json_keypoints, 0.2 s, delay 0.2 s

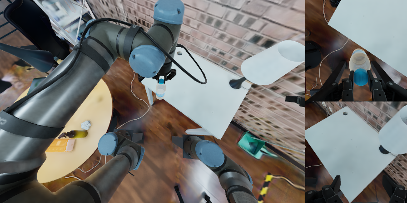R 245 -499 432, 48 12 -87, 25 -97 0, 87. L 358 -3 313, 0 0 -100, -1 -100 0, 30. Camera 81 4 761, 32 7 -95, 8 -100 -5
{"right": {"points": [187.4, -513.6, 536.5, 231.9, -446.8, 432.4, 258.3, -550.5, 432.2]}, "left": {"points": [358.2, -3.3, 433.3, 357.7, -27.9, 313.2, 358.0, 22.4, 313.4]}}

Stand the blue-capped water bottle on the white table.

{"right": {"points": [187.3, -513.6, 536.2, 231.8, -446.8, 432.2, 258.3, -550.5, 432.0]}, "left": {"points": [383.9, -137.3, 422.4, 383.7, -155.9, 302.3, 383.9, -118.0, 302.4]}}
